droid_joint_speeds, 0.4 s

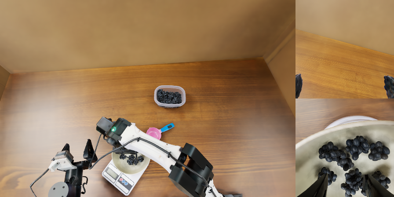R joints 54 121 99 -69 0 59, 237 76 92, -2 -1 -100, -9 -100 1, 36. L joints 4 2 2 -5 2 -14, 246 259 195, 100 3 -8, 5 -97 25, 88. Camera 71 -4 865, 47 -2 -88, -7 -100 -1

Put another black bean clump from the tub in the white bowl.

[-0.03, 0.00, 0.41, -0.37, 0.00, -0.03, 0.59, 0.00, 0.00, 0.00, 0.00, 0.00, 0.00, 0.00]
